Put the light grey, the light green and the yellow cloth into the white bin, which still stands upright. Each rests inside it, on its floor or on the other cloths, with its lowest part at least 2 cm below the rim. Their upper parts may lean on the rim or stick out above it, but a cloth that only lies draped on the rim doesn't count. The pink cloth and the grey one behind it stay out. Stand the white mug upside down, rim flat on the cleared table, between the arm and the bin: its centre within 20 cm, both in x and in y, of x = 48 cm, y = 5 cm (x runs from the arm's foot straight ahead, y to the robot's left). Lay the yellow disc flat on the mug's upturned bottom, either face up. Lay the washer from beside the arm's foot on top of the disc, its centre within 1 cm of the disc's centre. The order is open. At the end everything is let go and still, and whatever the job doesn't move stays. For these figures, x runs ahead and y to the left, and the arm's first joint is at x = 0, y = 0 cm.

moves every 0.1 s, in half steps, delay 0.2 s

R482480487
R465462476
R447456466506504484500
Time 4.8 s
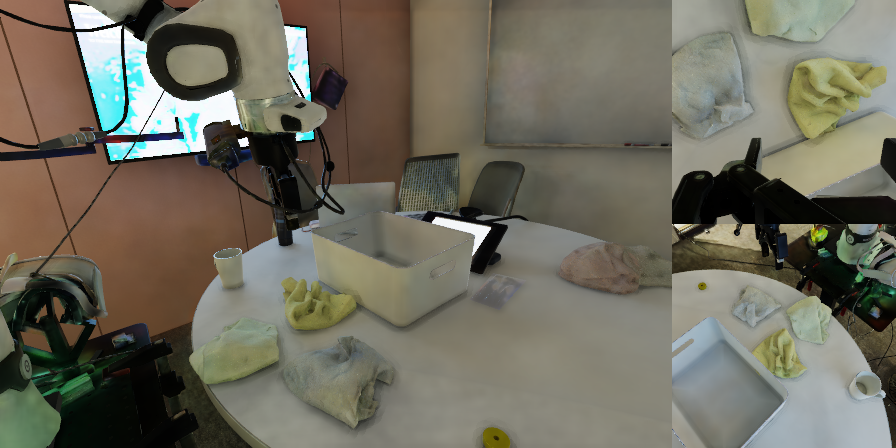C518 R470545396500596528465474590088e369436327

R431456457512510468500
R428474457517518451500
R427494462521522438500
R434514468524524431500
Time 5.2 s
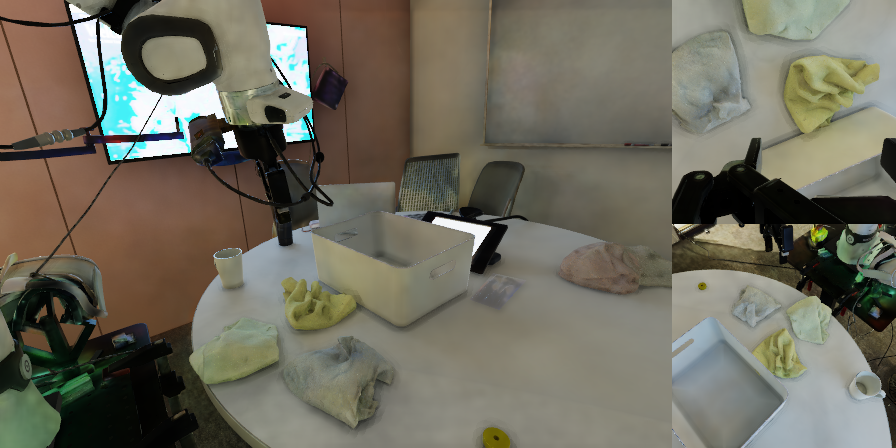C518 R466541394510594532465473590088e360439322

R440524474529524429500
R459532474527526425500e323572620
R481536467526528416500e322590678
R491546468527532406500e298642719
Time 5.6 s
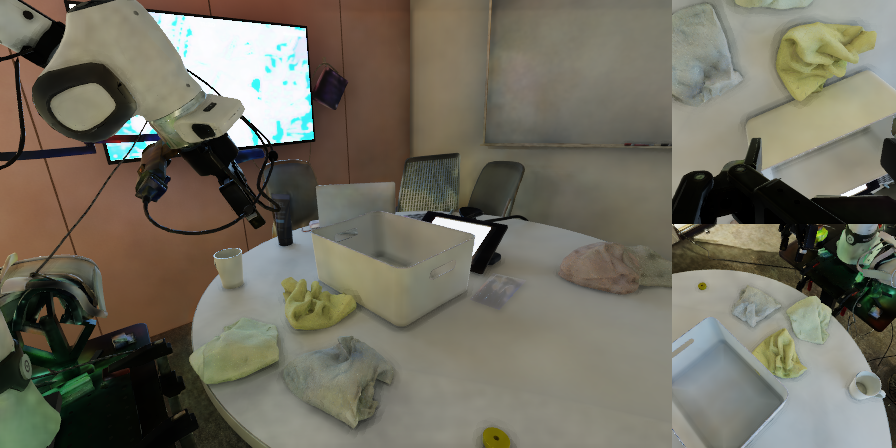C518 R457542395535584542466470589088e341445318

R494550465522532415500e326632701
R494552462516530423500e346624681
R496550459510528431500e366616659
R500546455505526440500e387604635
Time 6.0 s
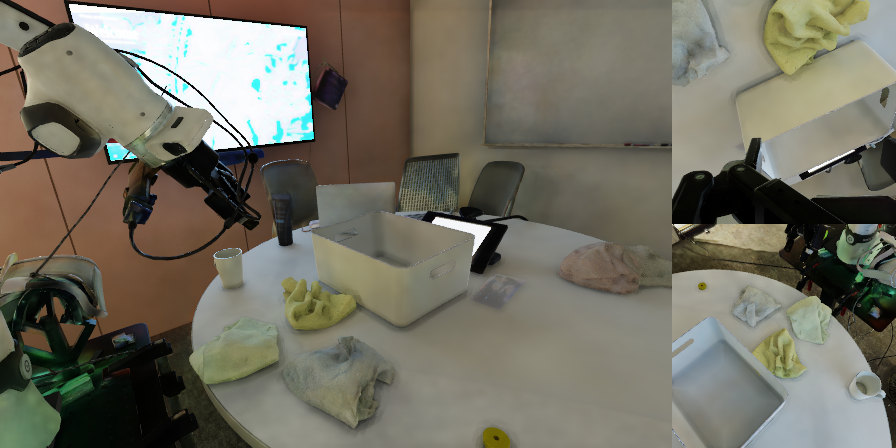C518 R455542396548574548465466587088e329450328

R506540454501522448500e408590611
R509530457498518458500e430574587
R512518465497514468500e448558564
R514504472495508479500
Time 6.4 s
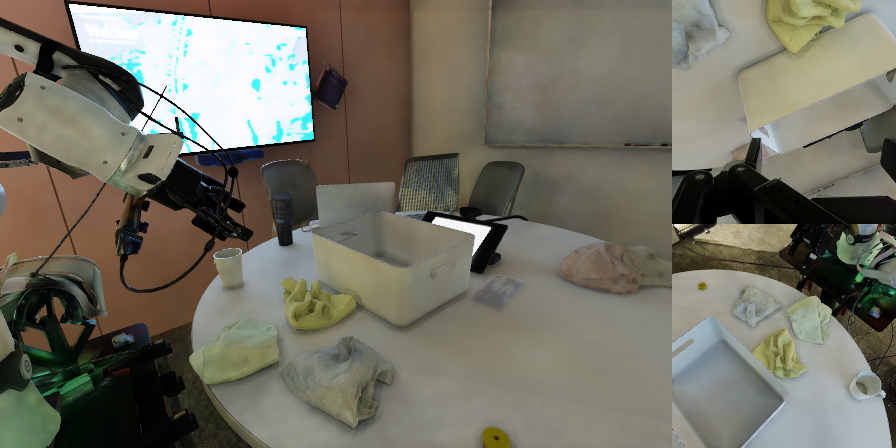C518 R454548394563562547466468589088e320457338

R515490484496504486500
R512486492498502490500
R511490494498502493500
R509490492498502493500
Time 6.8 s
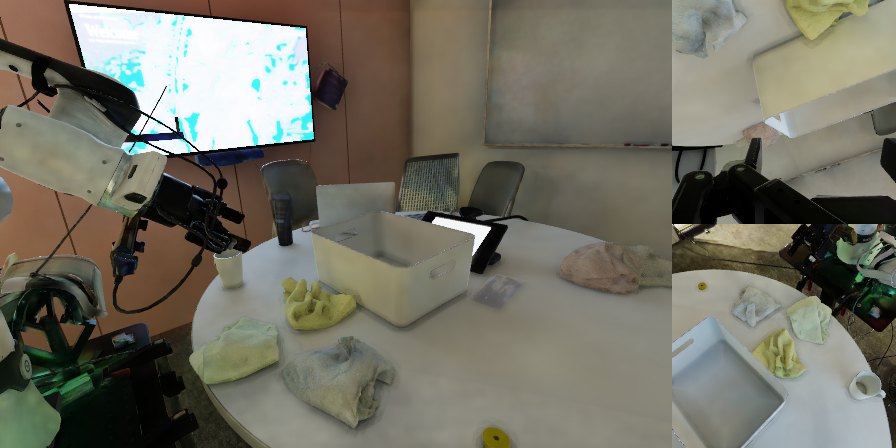C518 R454549391568558544467471590088e316462344

R508492494
R505494497
R503496500
hold
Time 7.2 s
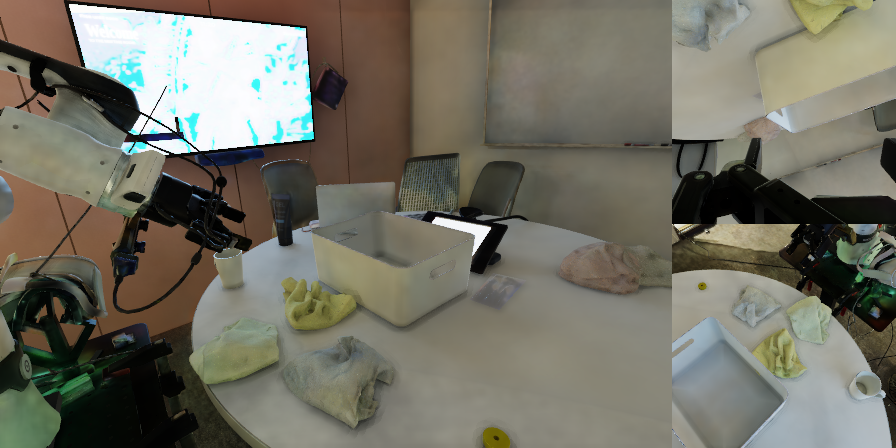C518 R455548390570557543467473590088e315463344

hold
hold
hold
hold
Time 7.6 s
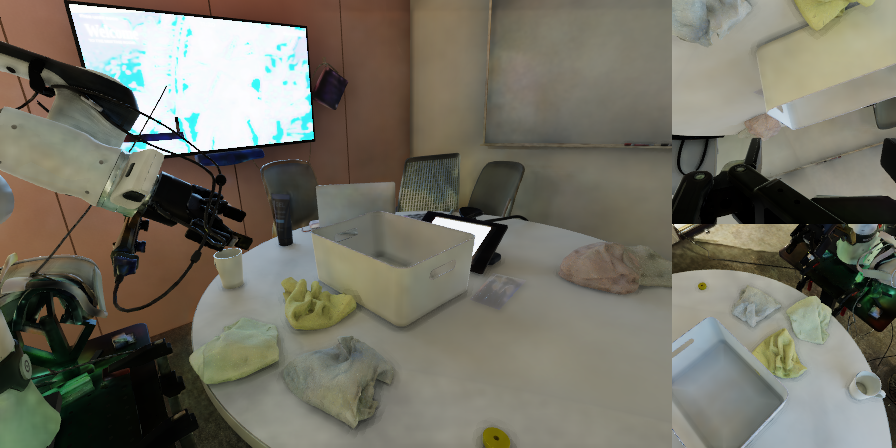C518 R456548390571556543467473590088e314463345

R499500504e505494497
R498500509500496503500e508490497
R497500516499494504500e515482495
R496502526498490509500e524474492
R493502534496486513500e535462488
R491506543498484517500e547450483
R487510550498482523500e557442478
R485514556499480526500e568436475
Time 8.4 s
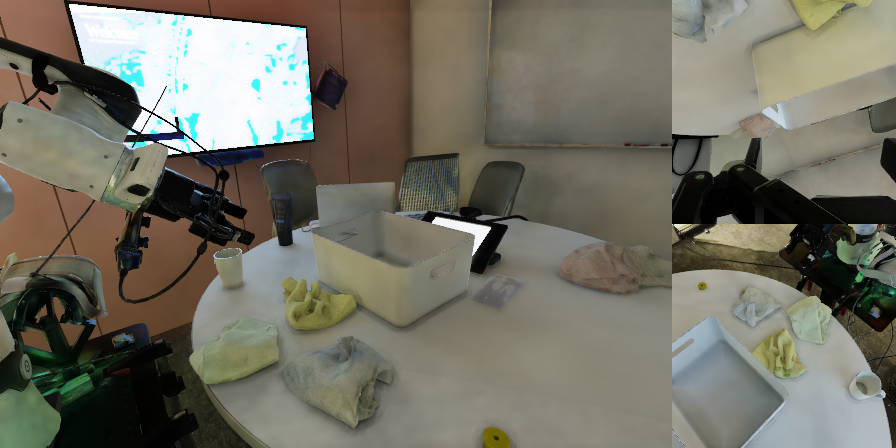C518 R456546394568558545462475589088e317460344

R485514559497478527500e576432474
R486516560496476529500e585430474
R491518559496476529500e595428475
R493520556495476530500e602430476
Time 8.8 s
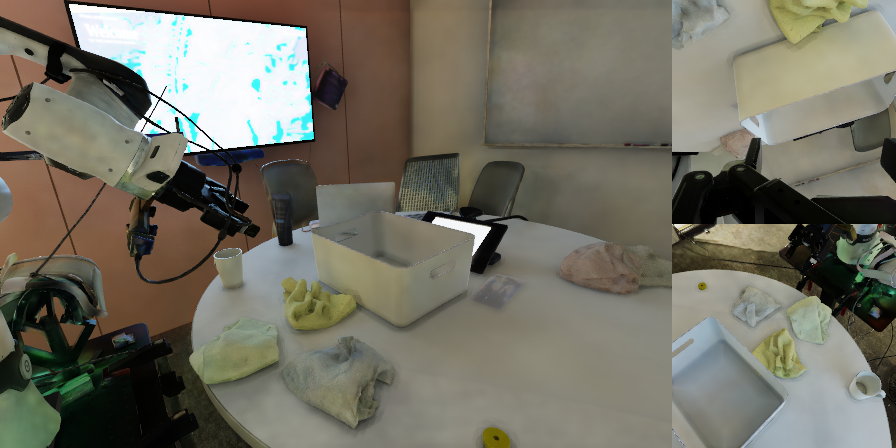C518 R456546400559564549456474586088e324454342

R497524551493476532500e611430478
R503528545490476532500e619434481
R508532539490476532500e625438483
R515540532489476530500e631444488
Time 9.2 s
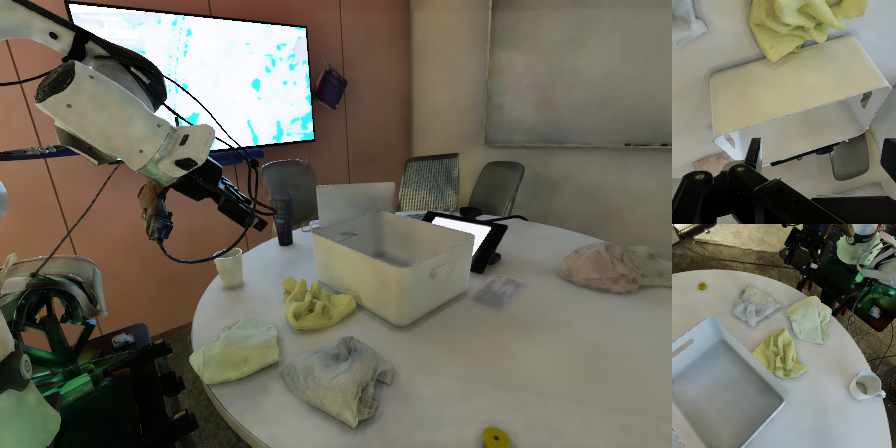C518 R457546406547571552449473582088e335446339

R521546524486476531500e634450494
R525554514483478528500e639458498
R530562505480478528500e639466501
R532572497479480527500e638474505
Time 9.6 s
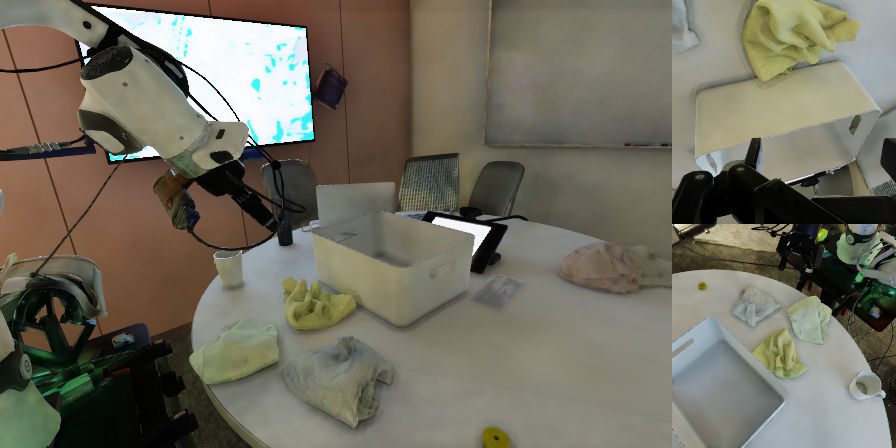C518 R461549408533579551442474577088e350440338

R533580487476480527500e638480511
R534586477475482525500e634488515
R535590467473482524500e630496517
R535594458470484521500e624502520
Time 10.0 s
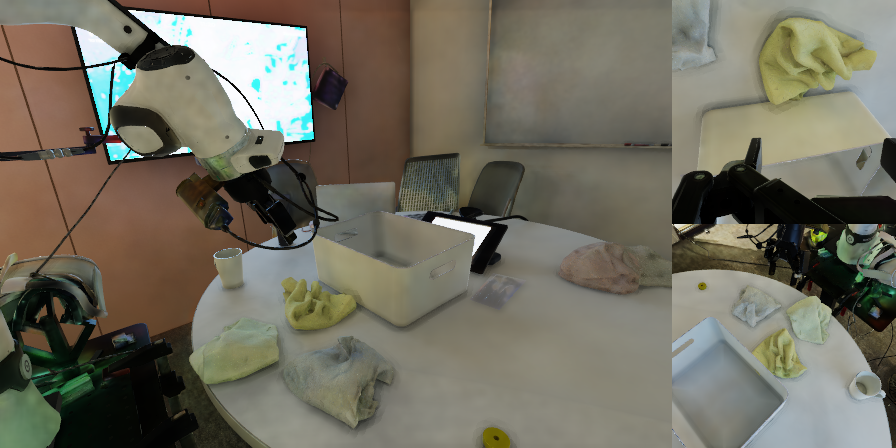C518 R468559403520588543436478574088e369437338

R534596450469484520500e619508523
R531598442466486520500e611512526
R528596436467486519500e604516528
R526594432467488519500e595520529
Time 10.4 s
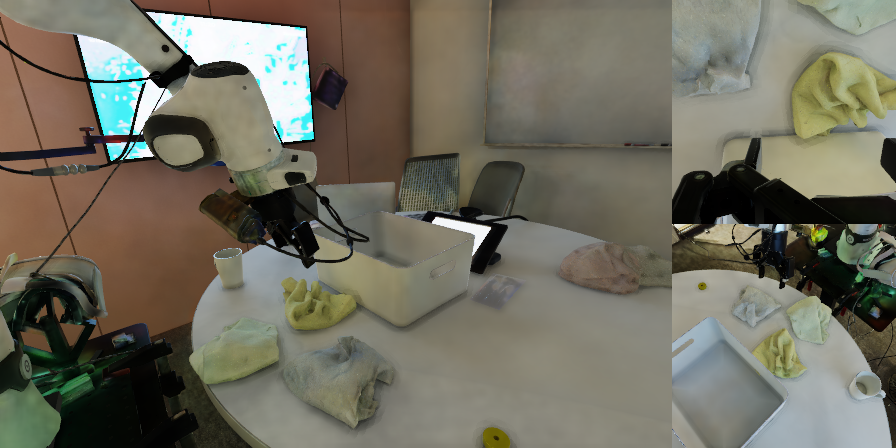C518 R474569395513594532432485572088e382437340

R522588431467488516500e588522528
R517582430467490516500e579522528
R513576431468490515500e570522527
R511568434470492513500e560522526
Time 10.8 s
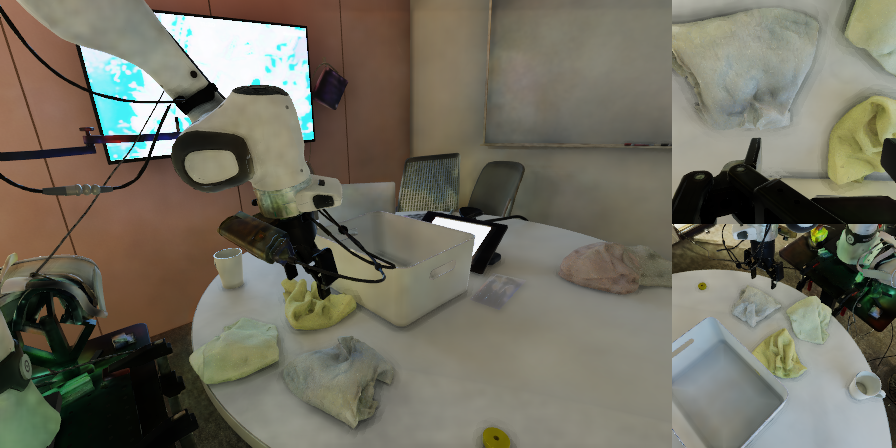C518 R480581382506598516428493569088e394439343

R507558442474492511500e551520524
R503548452477494511500e541518523
R499538462481496510500e531514520
R494530473484498509500e524512516
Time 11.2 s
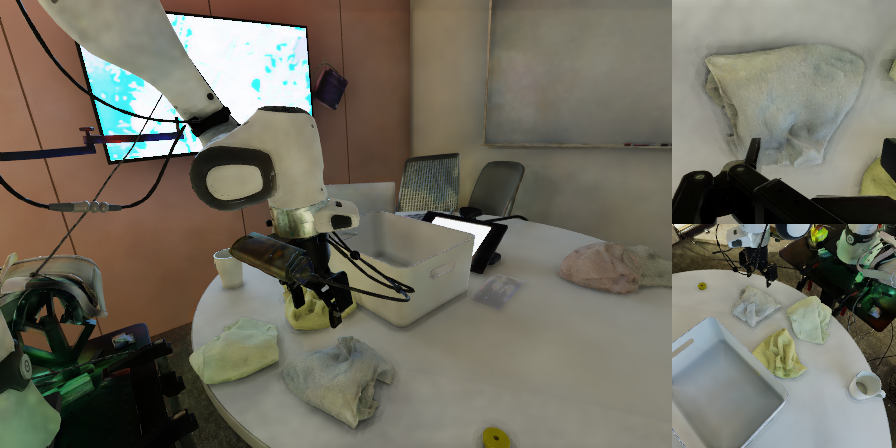C518 R483587374503600507425498566088e401441345

R491522486488498508500e515508513
R487516494489500506500
R484512497492500506500
R484510497492500506500
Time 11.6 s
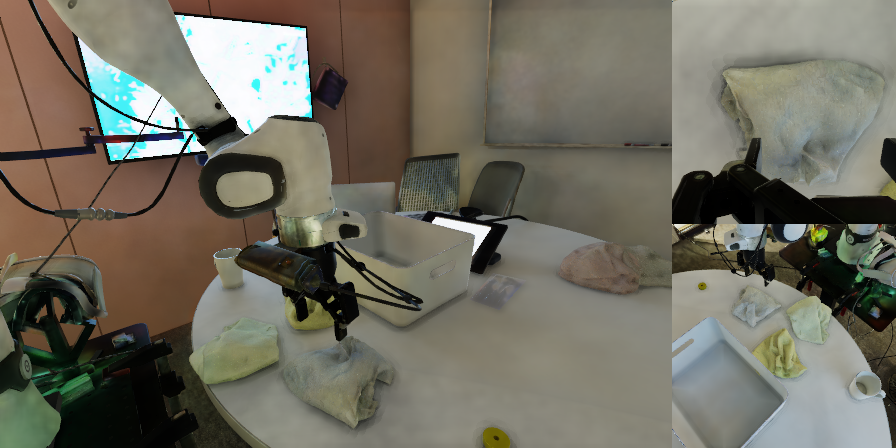C518 R484589371502600503424500565088e403442346

R484510497492502506500
R486510495492502506500
R487510496493502505500
R491508498
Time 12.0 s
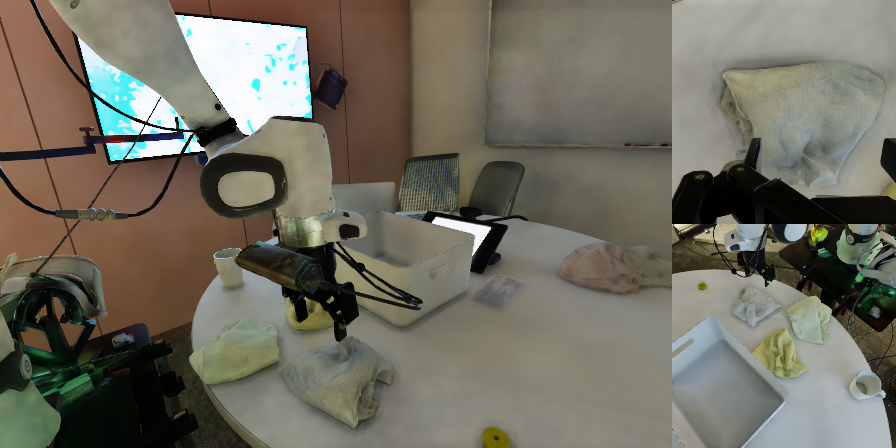C518 R484590371501600502424500565088e403442346

R496506499
hold
hold
hold
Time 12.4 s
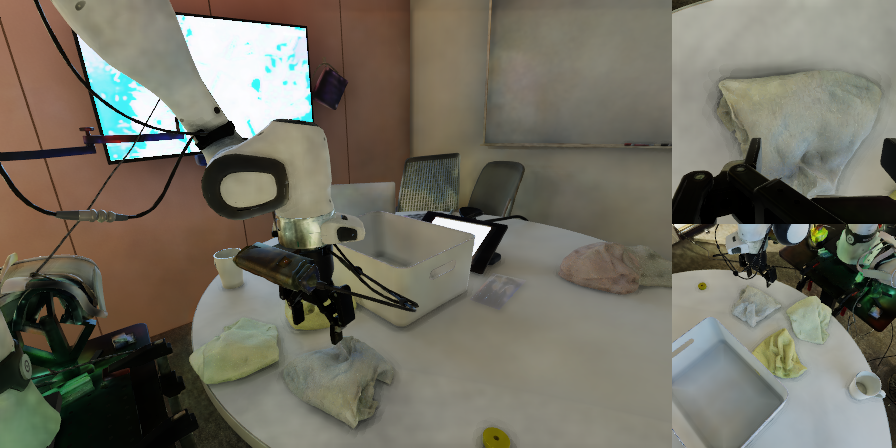C518 R482591370500600500425500566088e404443347

hold
hold
R500524500500500500460
R500550500500500500460
R500572500500500500460
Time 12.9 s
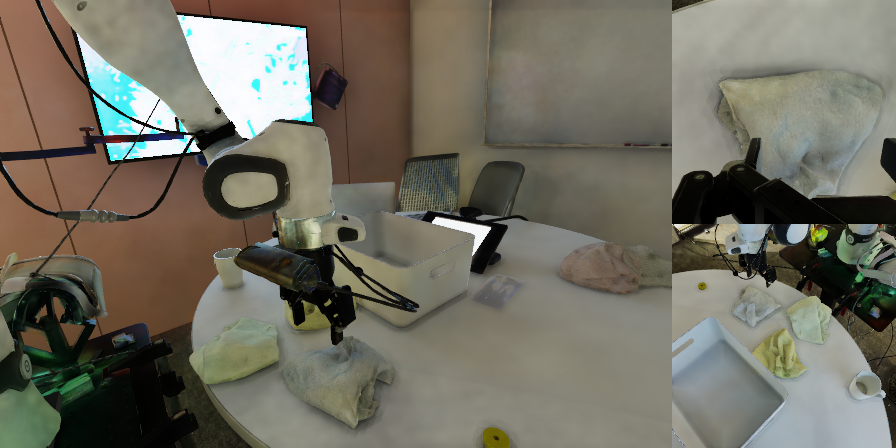C518 R482591370500600499425500566086e405443348

R504586504501500499468
R507568507504498498478
R509546508505498497488
R512522505505498497500
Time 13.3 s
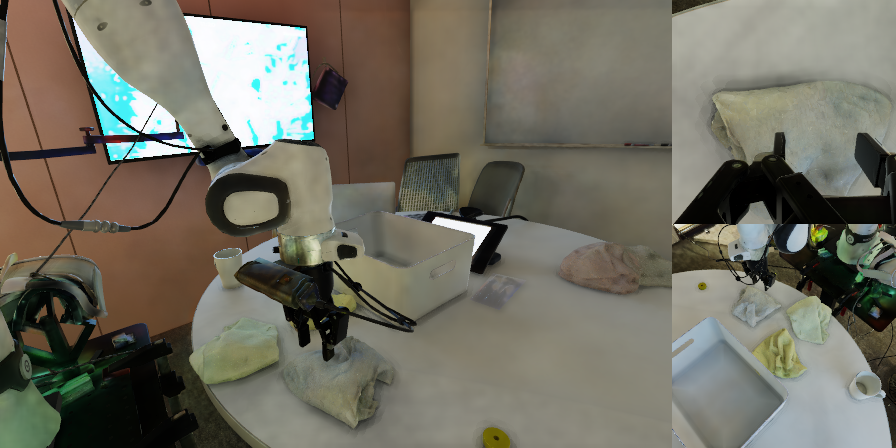C518 R481601370498600497425500566047e409446351

R513506504507498495500
R510498504507498495500
R507498504507498495500
R504498501
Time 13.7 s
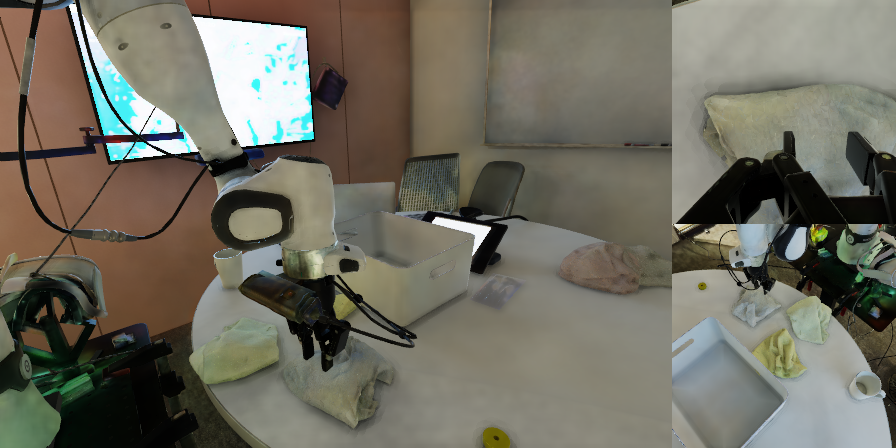C518 R482603370499600498425500566044e413448353

R500500500
hold
R494500500
R494502500
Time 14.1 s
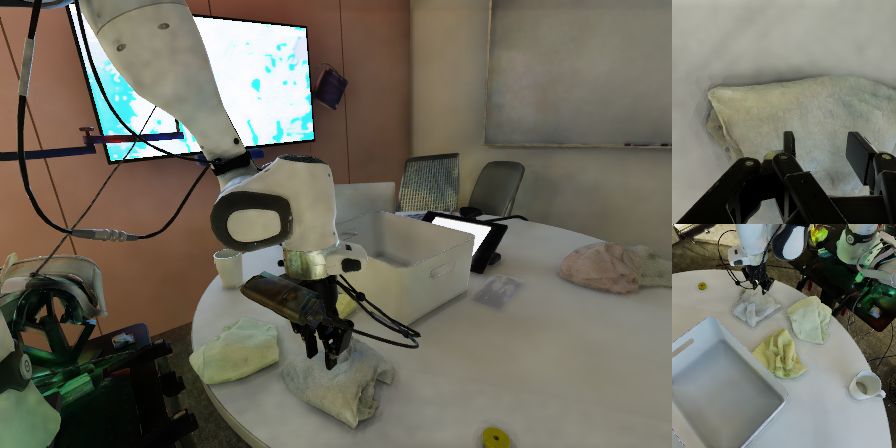C518 R483603370500600500424500565044e413448352

R493500499
R496500499
hold
hold
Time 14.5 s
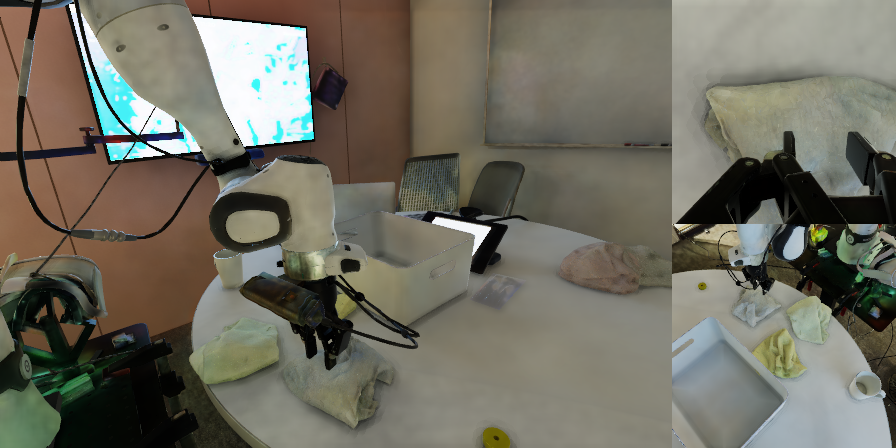C518 R483603370500600500424500565044e413448352

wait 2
R500504500
R499510501
R499516501
R500522503
R500526503
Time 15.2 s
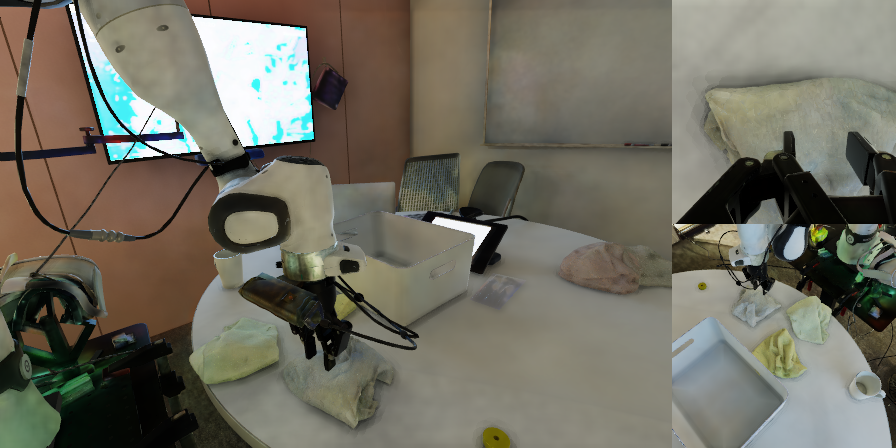C518 R482604370500600500424500566044e414449353

R503524503
R504526501
R506526500
R507528501
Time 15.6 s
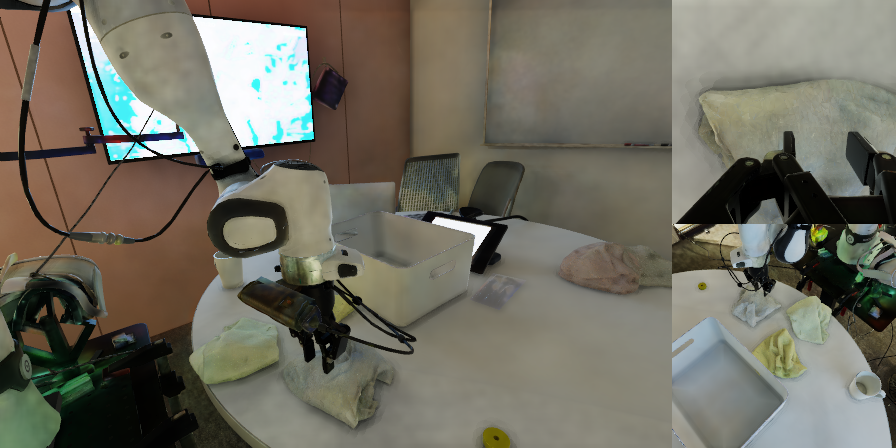C518 R482606371500600500424500566044e415449353

R507530501
R509530502
R510530501
R511530502
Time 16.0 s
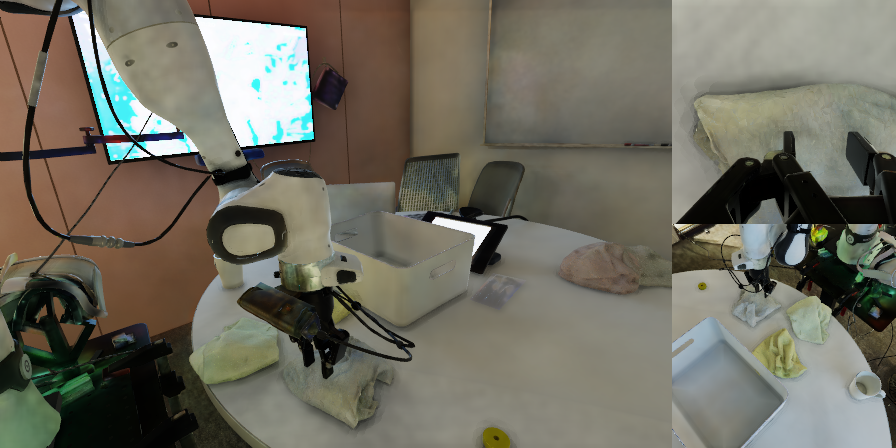C518 R481609370500600500424500566044e416451354

R511528502
R513528504
R513530504
R513532504
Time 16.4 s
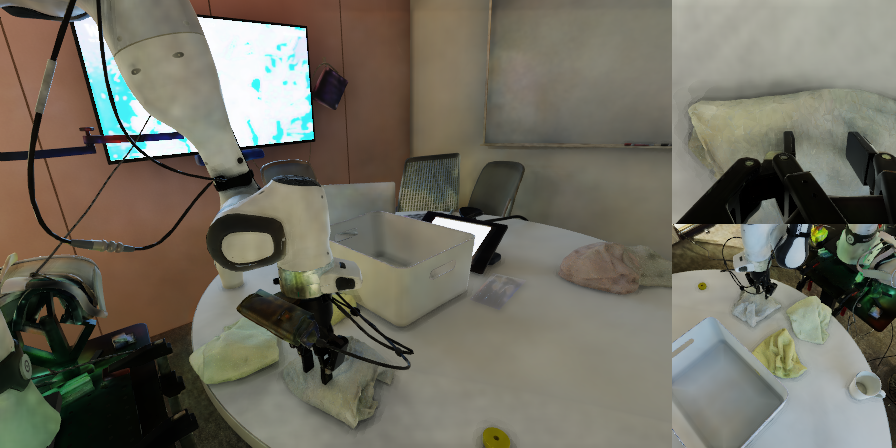C518 R481611370500600500424500566044e418452355

R513536504
R511540502
R500500500500500500500
R500500500
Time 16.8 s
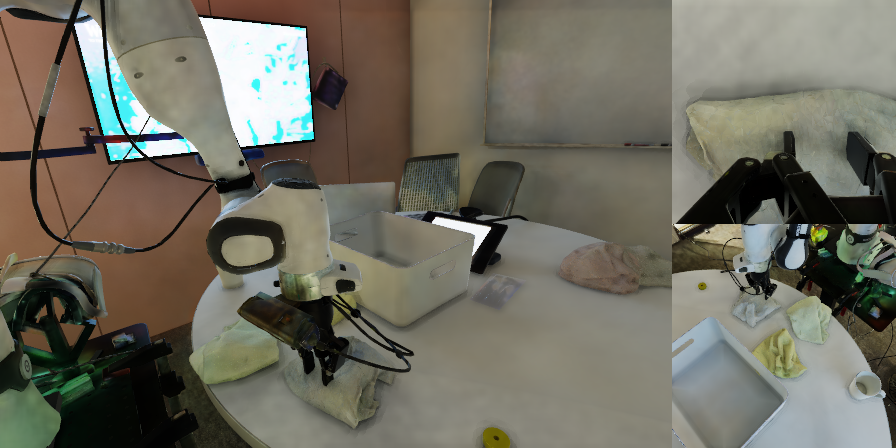C518 R481612371501600501425501566044e419453355

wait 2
R499508499
R499514499
R499520499
R499526499
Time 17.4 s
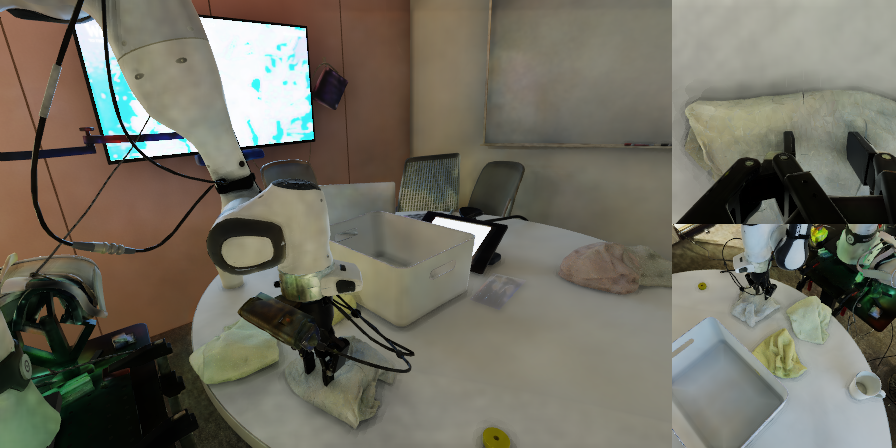C518 R481612371502600501425501566044e419453355

R499530499500500500460
R499536499499500501460
R497534500499500501460
R494534500499498504468
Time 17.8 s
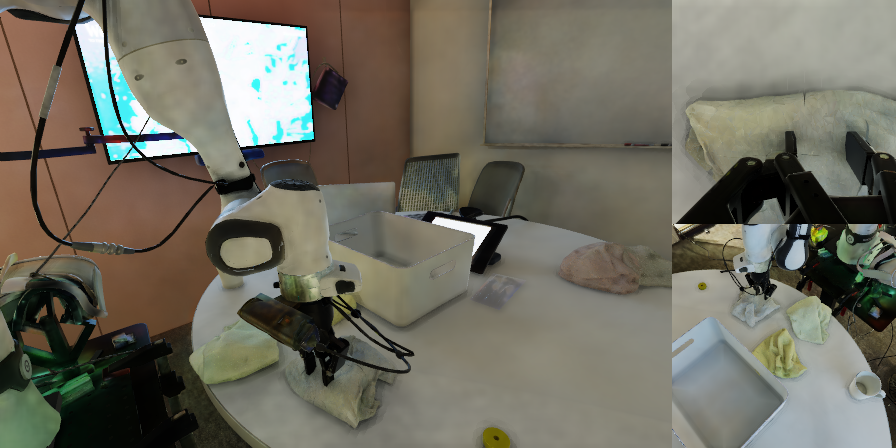C518 R482612370503600501425501566029e419453355

R497530500500498503476
R497528500499498504477
R497528500499500504477
R497528500
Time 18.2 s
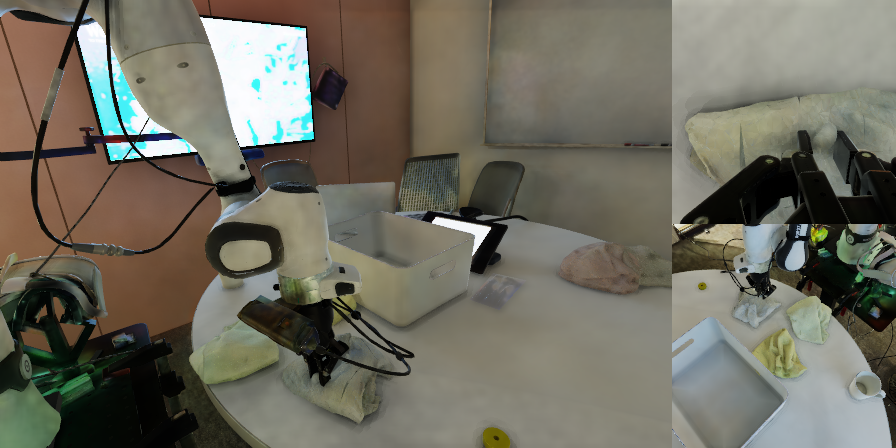C518 R482613370503600501425501566024e420453355

R497528500
R497528500
R497528500
R497528500
R497492500
R496458499
R494412500
R490372499499498504480
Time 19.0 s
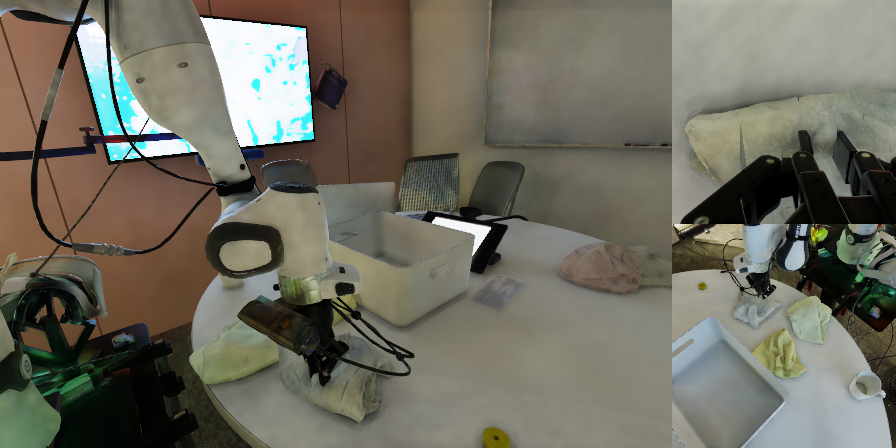C518 R482611370503600501425501566018e417451354

R489342501499500501486
R485326502499502501491
R485320511500504500491
R490318518501506499491
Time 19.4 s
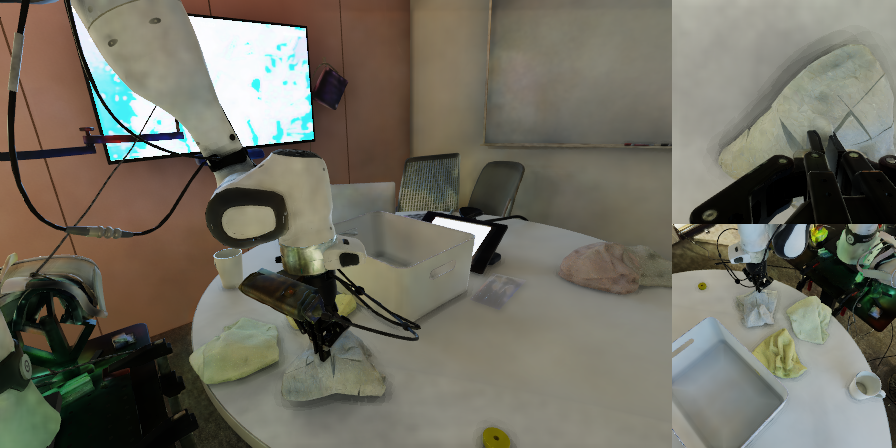C518 R484592372503600502424501565009e405444348

R500320530504510496491
R511322539505512494491
R524324545507514493491
R531326549505514491491
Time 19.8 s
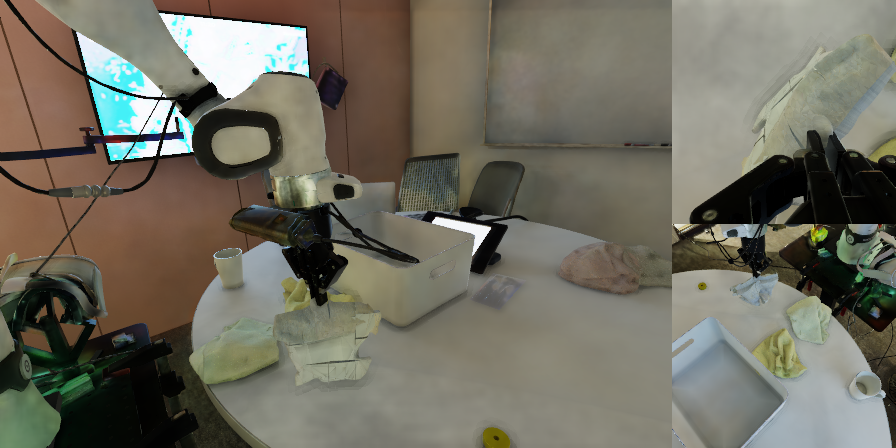C518 R485566377506600507426500567009e389438338

R543336563505514491491
R552348576504514490491
R569380600504514490491
R582410619505516491491
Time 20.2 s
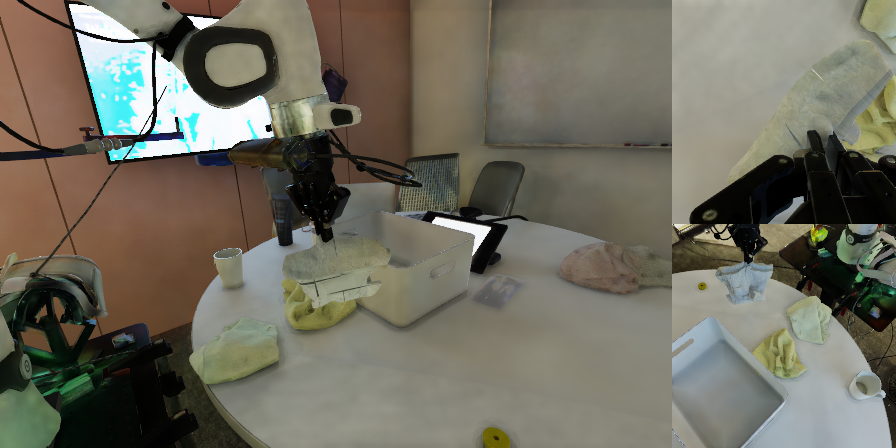C518 R490544386512598512429500570009e382436334

R594446635504516493491
R606476646504516496491
R616496655504516496491
R624502662505516494491
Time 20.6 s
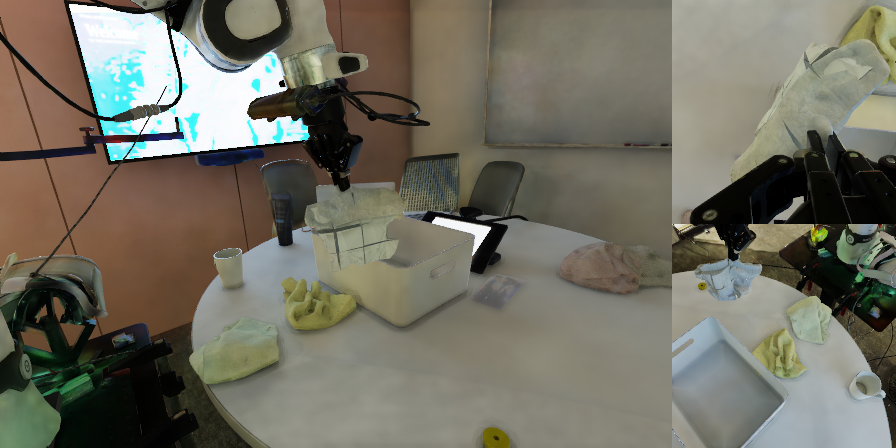C518 R500531403520597516433502574009e385437338

R628504666507516493491
R627500667509516492491
R625516663509516492491
R624530659508516494491
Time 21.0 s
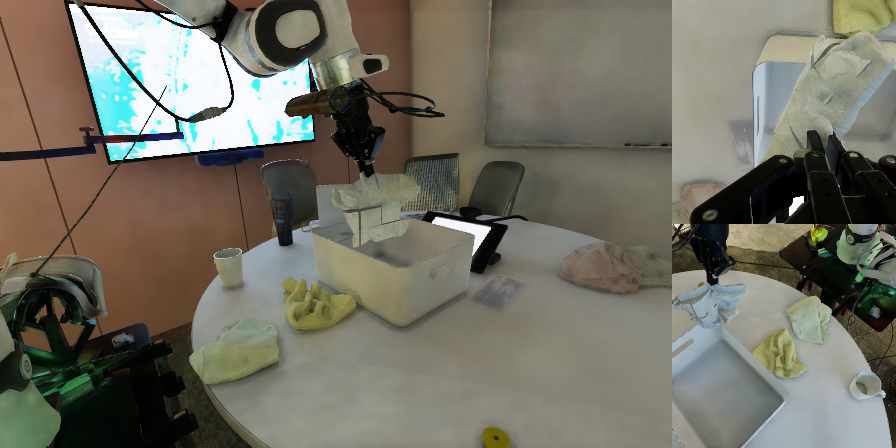C518 R516530428526595519437501578009e400443352

R603574627503514497491
R585612597500510500491
R563642564496508504491
R548656540495506506491
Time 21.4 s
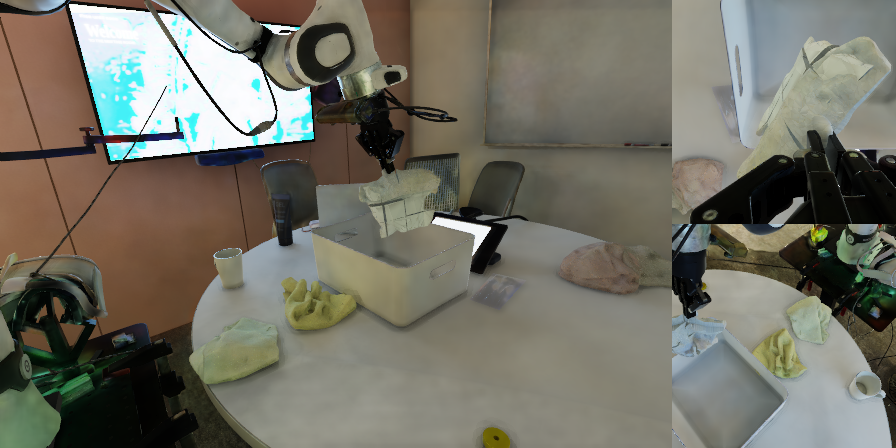C518 R526537443528594520440500580009e411451363

R537656528495506509491
R530654524496506507491
R529650521496506507491
R528652520495504506491
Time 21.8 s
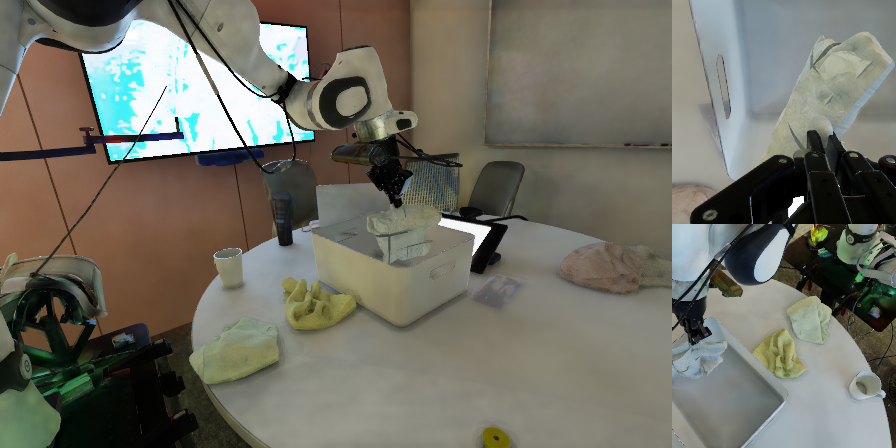C518 R530563446524596517441500581009e421463371

R528650520495504506491
R527648521496504507491
R527626521497504506491
R527606521497504506491
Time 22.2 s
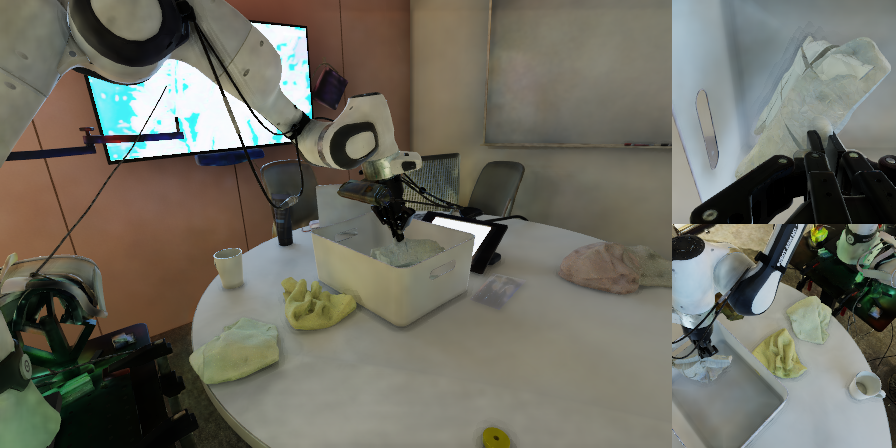C518 R531582447520597514442501581009e427472376

R524568519
R519538517
R509528514
R502528510
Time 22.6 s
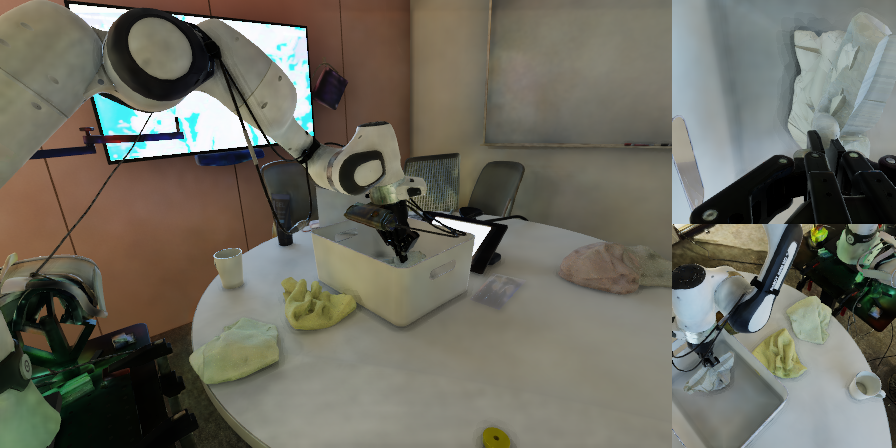C518 R534592448520597513442501581009e431480379

R499528510
R499528507
R497526506
R496526504
